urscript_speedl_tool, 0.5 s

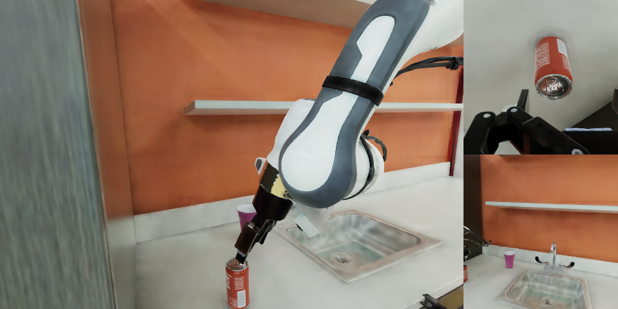R 30 284 466, -34 92 21, -55 -1 -84, 87. Camera 438, 0 14 99, 100 3 0

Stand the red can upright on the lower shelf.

speedl(in_tool([-0.001, -0.001, 0.000, 0.00, -0.01, 0.00]), a=5)
rq_move(1)
